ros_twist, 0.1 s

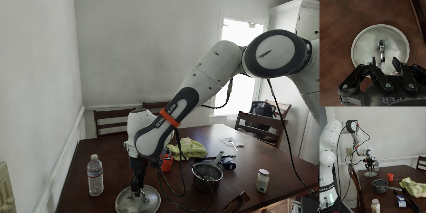R 594 164 90, -3 0 -100, -47 88 2, 49. Camera 179 566 581, 61 -77 -22, -78 -62 3

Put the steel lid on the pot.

twist: {linear: {x: 0.002, y: 0.002, z: -0.032}, angular: {x: 0.00, y: 0.00, z: 0.00}}
gripper: {position: 0.050}
